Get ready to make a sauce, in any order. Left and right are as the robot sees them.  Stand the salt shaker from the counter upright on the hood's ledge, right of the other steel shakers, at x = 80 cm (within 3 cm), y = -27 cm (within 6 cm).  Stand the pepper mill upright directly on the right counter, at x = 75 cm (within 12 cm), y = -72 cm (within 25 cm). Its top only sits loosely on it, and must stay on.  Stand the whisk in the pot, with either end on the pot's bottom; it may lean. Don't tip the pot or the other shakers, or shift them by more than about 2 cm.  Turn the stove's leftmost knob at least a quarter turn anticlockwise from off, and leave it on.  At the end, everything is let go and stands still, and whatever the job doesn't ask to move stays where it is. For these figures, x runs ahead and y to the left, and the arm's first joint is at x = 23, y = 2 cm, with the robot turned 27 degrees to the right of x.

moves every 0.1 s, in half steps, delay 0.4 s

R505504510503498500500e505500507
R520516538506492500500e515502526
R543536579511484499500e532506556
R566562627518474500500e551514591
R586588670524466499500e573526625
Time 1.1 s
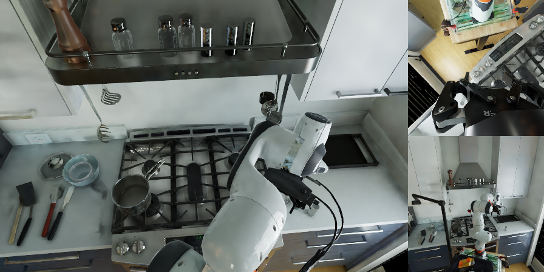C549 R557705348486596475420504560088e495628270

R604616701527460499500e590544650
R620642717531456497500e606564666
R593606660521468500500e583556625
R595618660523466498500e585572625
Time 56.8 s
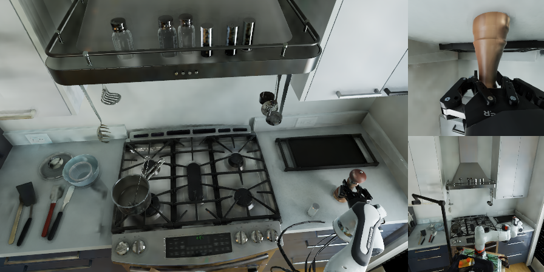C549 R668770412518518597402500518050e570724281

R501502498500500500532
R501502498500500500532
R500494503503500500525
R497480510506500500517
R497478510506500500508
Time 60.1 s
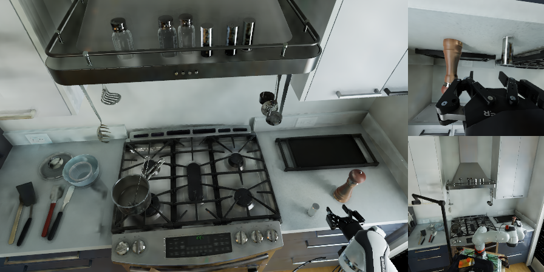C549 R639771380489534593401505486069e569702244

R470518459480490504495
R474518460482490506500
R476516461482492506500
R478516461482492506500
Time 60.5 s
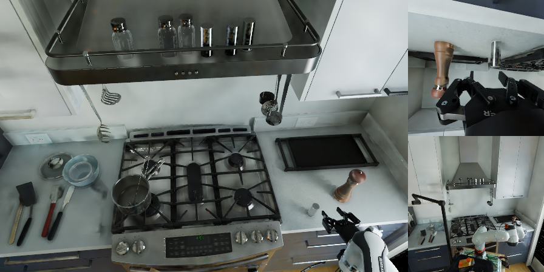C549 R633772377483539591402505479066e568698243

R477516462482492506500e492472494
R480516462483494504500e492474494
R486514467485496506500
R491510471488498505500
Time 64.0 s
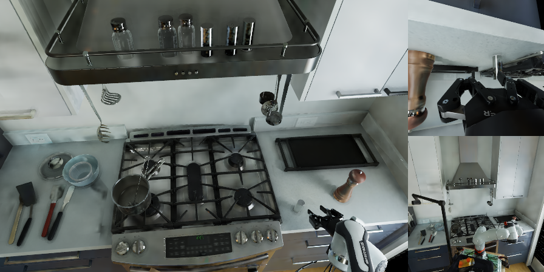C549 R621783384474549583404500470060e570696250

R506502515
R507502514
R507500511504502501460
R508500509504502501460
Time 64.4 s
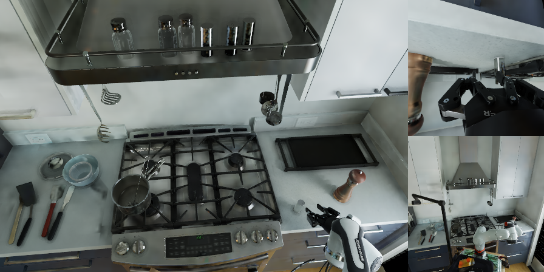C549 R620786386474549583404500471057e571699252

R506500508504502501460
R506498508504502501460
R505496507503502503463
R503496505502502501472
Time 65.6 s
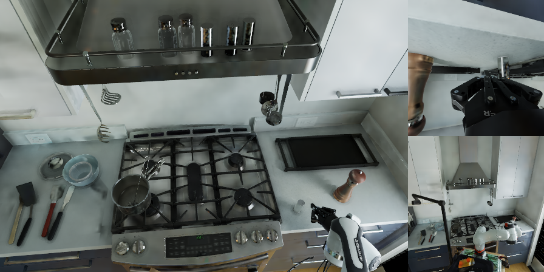C549 R622786389475547585404500472000e571702253

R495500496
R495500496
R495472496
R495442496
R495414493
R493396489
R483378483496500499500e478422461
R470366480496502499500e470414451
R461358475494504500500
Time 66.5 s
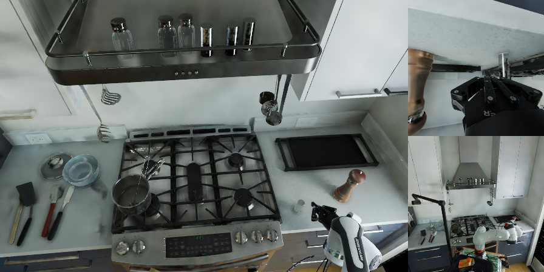C549 R622782390476546585404500473000e571701252

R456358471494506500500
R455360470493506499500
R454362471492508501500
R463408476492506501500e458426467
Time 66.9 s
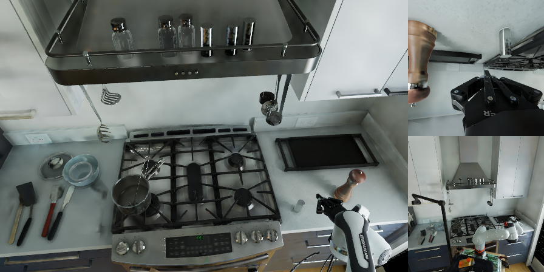C549 R622762390477545587403501474000e568692247

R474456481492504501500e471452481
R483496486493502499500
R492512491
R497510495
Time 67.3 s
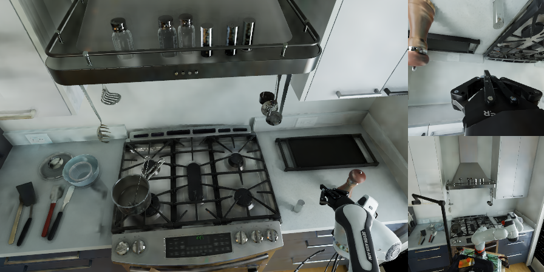C549 R617739388480544587403501477000e563681240

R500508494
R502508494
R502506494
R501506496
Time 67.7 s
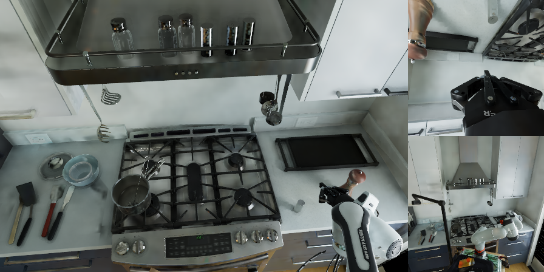C549 R614735387481547586402501478000e560676238

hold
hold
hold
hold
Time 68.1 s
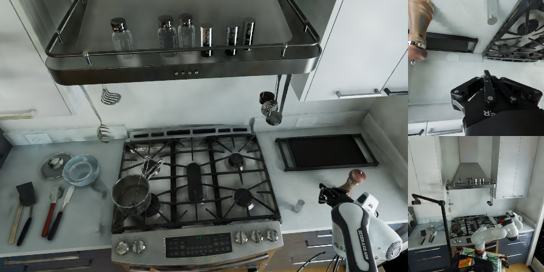C549 R614735386481547586402500479000e560676238

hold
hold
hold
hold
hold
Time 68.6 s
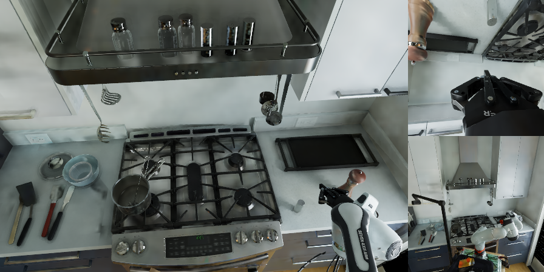C549 R614736386481547586402500479000e560676238

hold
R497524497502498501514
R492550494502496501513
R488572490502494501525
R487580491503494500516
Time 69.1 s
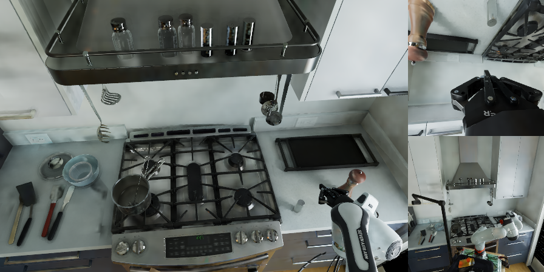C549 R614736386482548586402501479000e560675238

R484580497506492500527
R486580501508492499520e526580485
R486580504510492498525e526586485
R488578505511492499516
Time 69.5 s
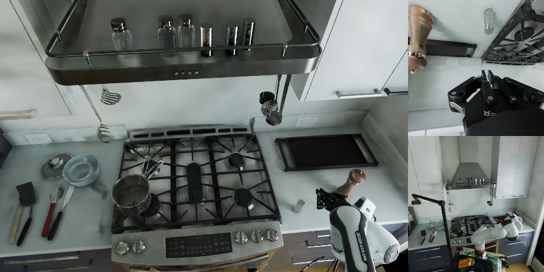C549 R613743383481550584402499478017e560677238

R487580510513492500522
R488580514511494499516
R493580520511494499509
R496580526510496498500
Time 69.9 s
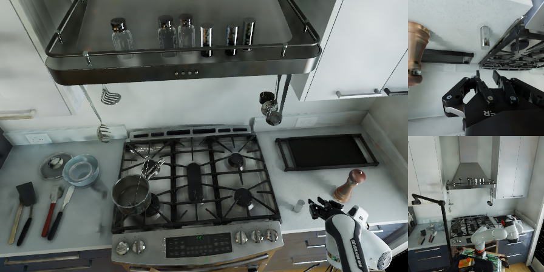C549 R611756380478552583403499475043e562682236

R499578538510496498500
R500574547510498498500e525590526
R501552545510498498500e520576522
R499542551510498501500
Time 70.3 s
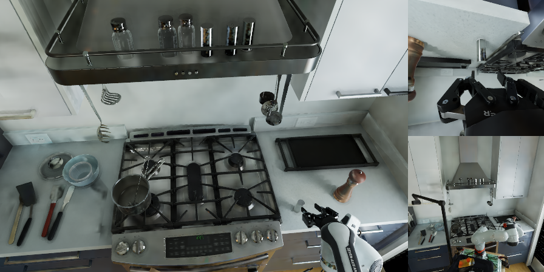C549 R608769378476551583404498473063e564690236

R499532551510498501500
R500530550508498499500
R501524543507500498500
R499522538506500500500
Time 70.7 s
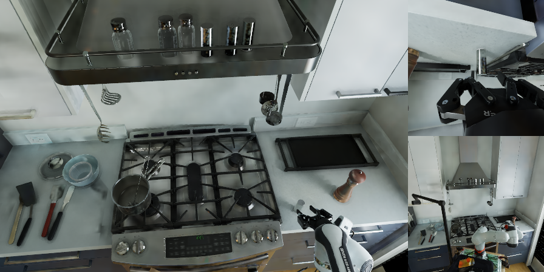C549 R607779381476550583404499472064e567697238

R499520536
R500516531
R500516531
R500518531
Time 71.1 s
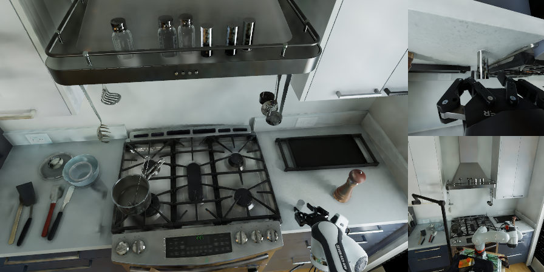C549 R606782386476549584404499473064e568701241

R499516528
R498518530
R498518530
R501516527e507520522
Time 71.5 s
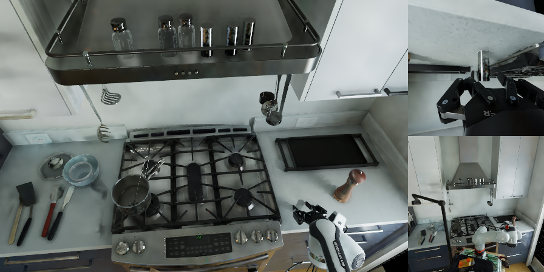C549 R606783389476549584404499473064e569702244

R502514523e506520518
R502510520506498500500
R501508517506498500500
R501508517506498500500
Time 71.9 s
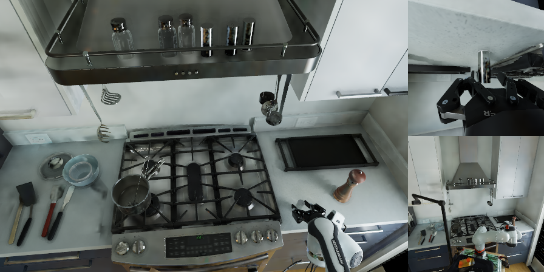C549 R605784390476549584404499473064e569703245

R501508517506498500500
R500506516
R500506513
R499502507
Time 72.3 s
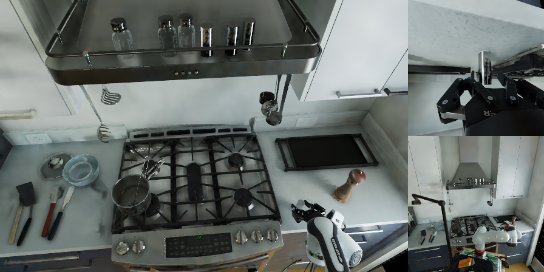C549 R605785391476550583404500472064e570704246

hold
hold
R500496497
R498496496
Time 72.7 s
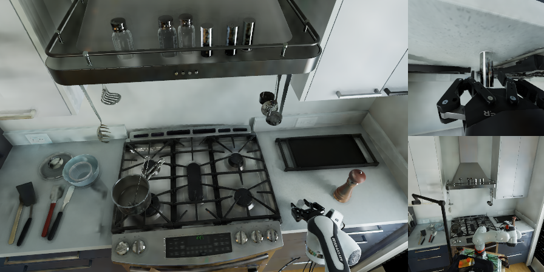C549 R605786393476548584404500472064e570705247

R497496497
R497496497
R497496497
R497496497
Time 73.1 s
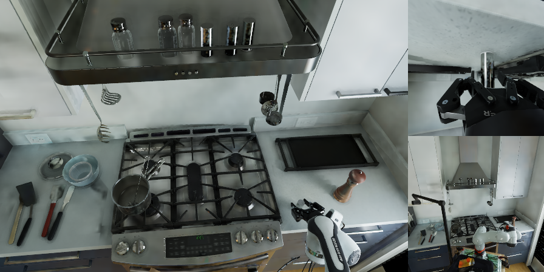C549 R606786393476548585404500472064e570706248

R497496497
R498496496
R498496496
R500496497
R500496497500500500460
R498496499500500500460
R498498499500500500460
R497498497500500500460
R497500497500500500460
R497500497500500500466
R497500497500500500468
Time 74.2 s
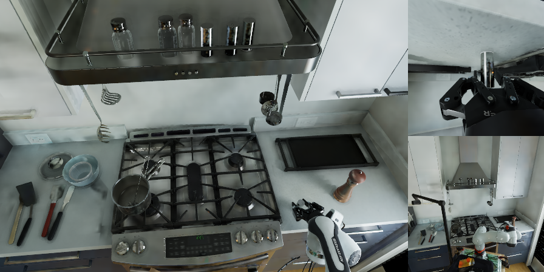C549 R606786393475547585404500472048e570706247

R498500499500500500468
R500500500500500500468
hold
hold
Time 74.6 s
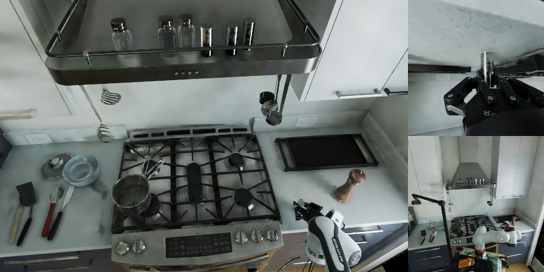C549 R606786393475547585404500472032e570706247

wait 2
R500472500
R500442500
R498414499
R495398496
R485380490495504503490
R476368485493506505490
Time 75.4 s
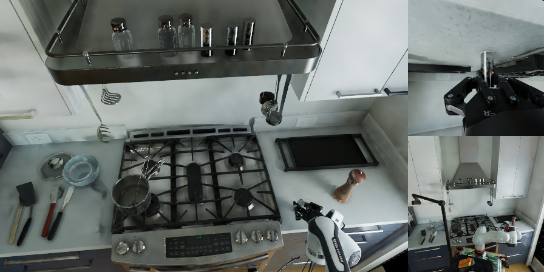C549 R606784393475547585404501472032e570705247

R469360481492508504490e467408456
R464356477492510504490e461408454
R464356477492512501490
R467358477493514499490
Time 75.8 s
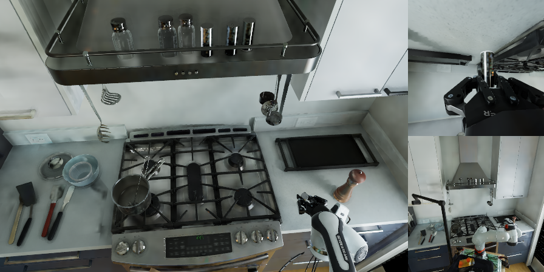C549 R605768394476545586404502472032e568698244

R480406483493512499490
R492454488493510499490
R502488494494508500490
R508500499499508502490
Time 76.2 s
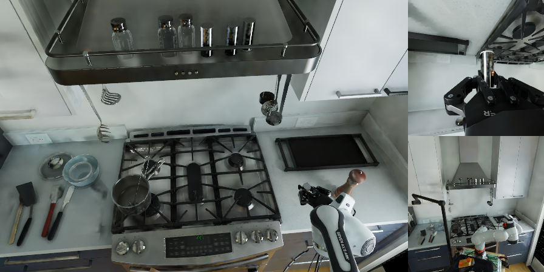C549 R600744392477545586403501474032e563685238

R513498503500508503490
R516496503500508503490
R514498502500508503490
R510498501
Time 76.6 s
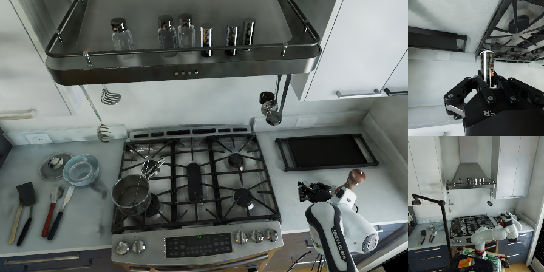C549 R597736390479548585403501475032e559677235

R506500502
hold
hold
hold
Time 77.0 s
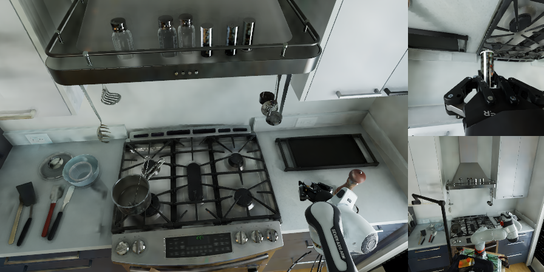C549 R598736390481547586402500478032e559677235

R477458502501504498490
R455416504500510497490
R432376503498512499490
R419360497496514499490
R416364491493516499490
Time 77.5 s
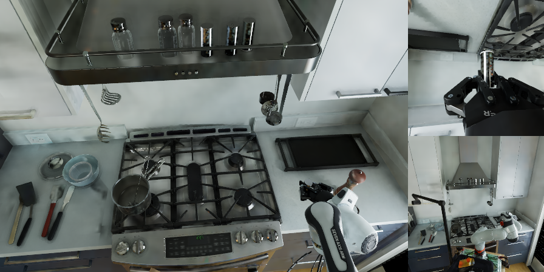C549 R598735390482547586402499480032e559676235

R418372488491518498490e406392484
R420378490491520498490e401398487
R424378491491520498490
R428378492491520498490
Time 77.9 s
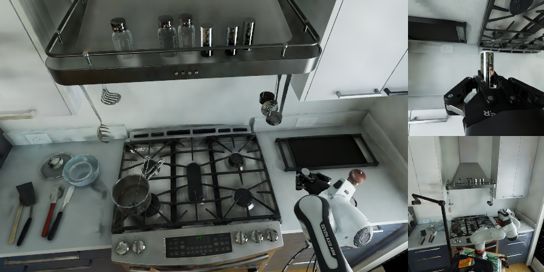C549 R590716393486544589401500485032e553669232

R433376493493520496490
R434374494494522498490
R434372497496522499490
R436370498496520499490e393446499
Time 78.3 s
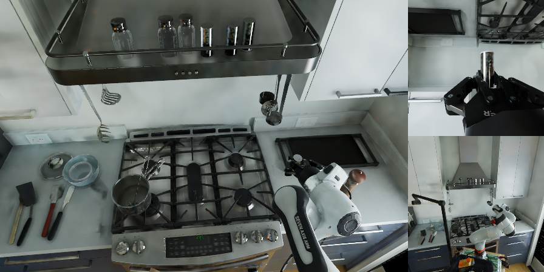C549 R577695393494545589400499493032e540656230

R438368499496520502490e399456501
R443362499496518502490
R450352497496518499490
R456344497497518497490
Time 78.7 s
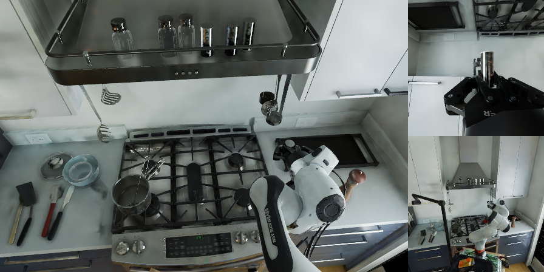C549 R566674393503545589400500503032e525645229

R460340498497518497490
R464338499498518499490
R467334498498518499490
R474330499500518497490
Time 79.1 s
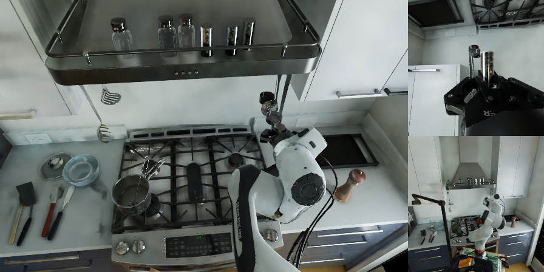C549 R554654394510545589401499512032e511640229

R479326500500518497490e469478537
R487324500501516496490e480478546
R494322500503516497490
R500318500503514497490
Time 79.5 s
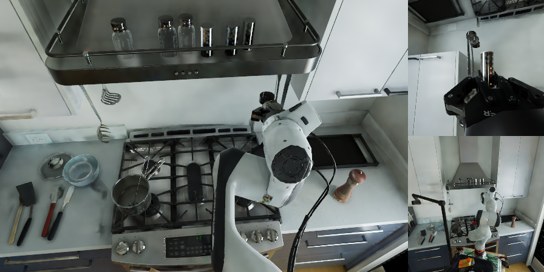C549 R547632394517545588402499519032e501637231

R504316501504514495490
R507316504504514495490
R509318505504514495490
R516340527504512495490
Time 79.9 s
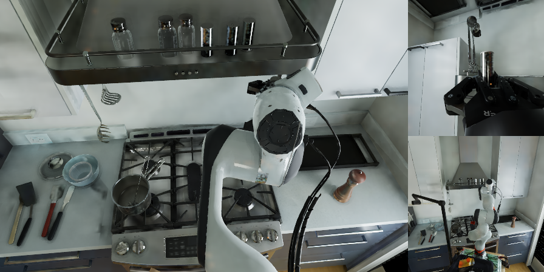C549 R544609394523542587403499526032e498634235

R524360549503512497490
R529400571501508498490
R531430584
R531454587
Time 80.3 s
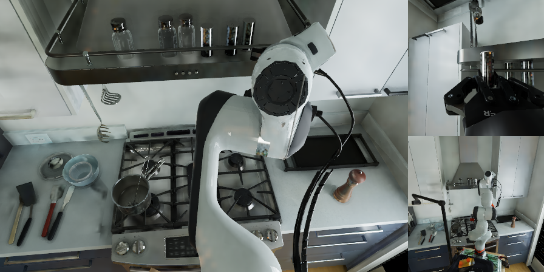C549 R544585394528539588405500531032e497631245

R528464581
R523466575
R517464570500496494490
R512472563498494496490
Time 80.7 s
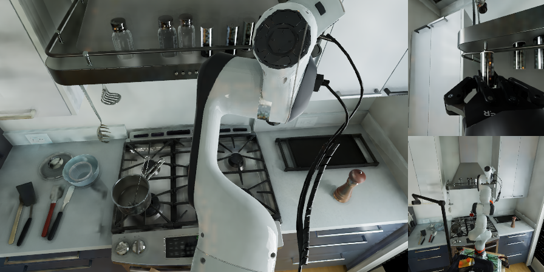C549 R549574404533538586407499536032e497628261

R508480559495494496490
R500500540491494498490
R494512519488494498490
R489506501491494498490
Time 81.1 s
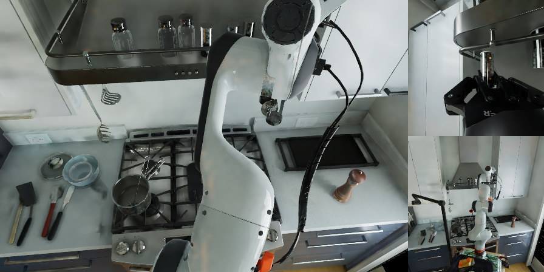C549 R555575417534539586407498538032e498628276

R486504488492492501490
R486504483492492501490
R486506480492492501490
R484506481493492499490
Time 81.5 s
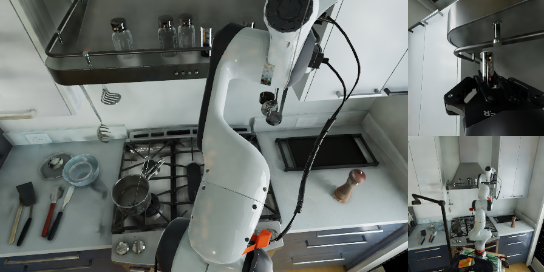C549 R557579425534542584408499538032e499630285

R486502483496492499490
R484502481496492499490
R484502479496492499490
R484504479497492497490
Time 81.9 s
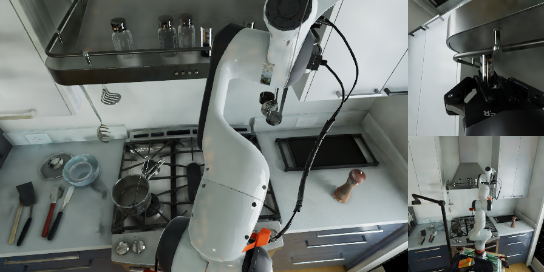C549 R557583426534546582408499538032e499630286

R483504477498492499490
R481504479498492499490
R480500480498492499490
R480500480497492497490
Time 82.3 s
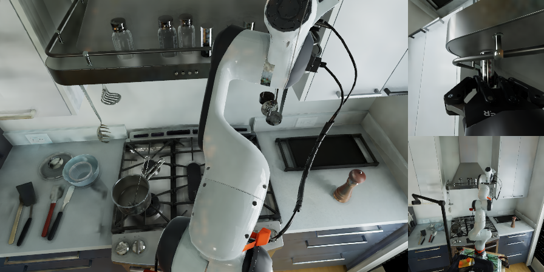C549 R558585426533547582408499538032e499630286

R480500480497492497490
R480500480497492497490
R480500480497492497490
R481502482497494497490
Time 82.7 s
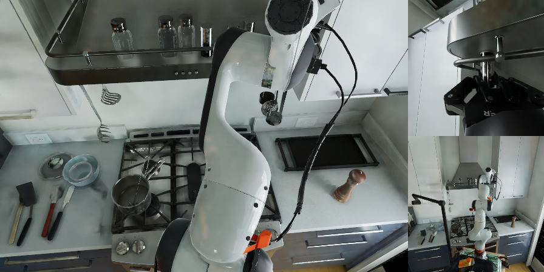C549 R558585426533547582408499538032e499630285

R486500486
R491500489
R497500495
hold
